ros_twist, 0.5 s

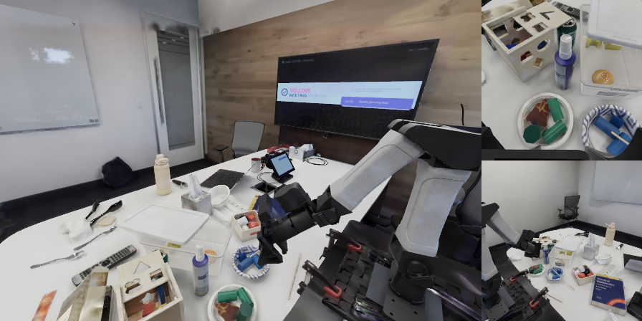R 327 149 192, 64 41 -65, 56 -83 2, 53. Camera 87 534 648, 62 -71 -34, -75 -66 3

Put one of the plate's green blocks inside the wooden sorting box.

twist: {linear: {x: -0.025, y: 0.031, z: -0.073}, angular: {x: 0.00, y: 0.02, z: 0.49}}
gripper: {position: 0.053}
